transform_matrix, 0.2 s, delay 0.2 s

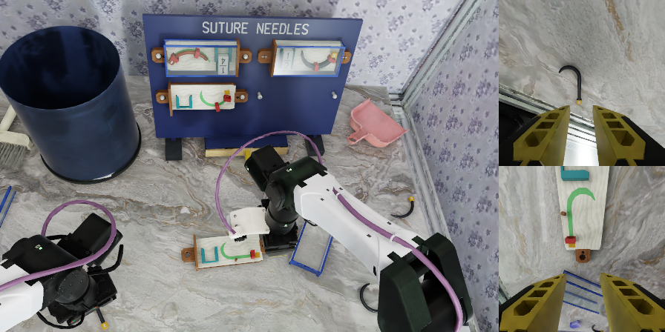R 289 -141 71, 0 0 -100, 99 11 0, 44. L 160 200 67, 1 -2 -100, 53 -85 2, 28. Camera -1 2 841, 51 -11 -85, -4 -99 11
right matrix: -0.115 0.993 -0.001 0.289 0.993 0.115 0.002 -0.141 0.002 -0.001 -1.000 0.071; gripper: 0.044
left matrix: 0.846 0.532 0.007 0.160 0.532 -0.846 -0.022 0.200 -0.006 0.022 -1.000 0.067; gripper: 0.028

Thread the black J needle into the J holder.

right matrix: -0.116 0.993 -0.001 0.289 0.993 0.116 0.002 -0.141 0.002 -0.001 -1.000 0.071
left matrix: 0.847 0.531 -0.002 0.158 0.531 -0.847 -0.007 0.202 -0.005 0.004 -1.000 0.065; gripper: 0.027
